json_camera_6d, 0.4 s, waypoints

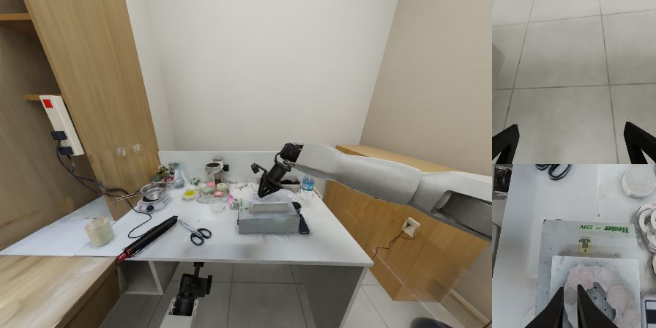R 64 130 587, -53 81 25, -6 -34 94, 11. L -232 564 683, -7 33 94, 99 13 3, 89. Base. Camera 494, -1 -94 -34
{"right": {"position": [0.064, 0.130, 0.587], "rotation": [-0.843, -0.486, -0.233, -0.064, -0.338, 0.939], "gripper": 0.011}, "left": {"position": [-0.232, 0.564, 0.683], "rotation": [0.113, -0.934, 0.340, 0.991, 0.131, 0.031], "gripper": 0.089}, "base": [0.000, 0.000, 0.000]}

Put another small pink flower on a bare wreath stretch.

{"right": {"position": [0.064, 0.132, 0.589], "rotation": [-0.842, -0.487, -0.232, -0.065, -0.336, 0.940], "gripper": 0.000}, "left": {"position": [-0.232, 0.564, 0.683], "rotation": [0.113, -0.934, 0.339, 0.991, 0.131, 0.031], "gripper": 0.089}, "base": [0.000, 0.000, 0.000]}
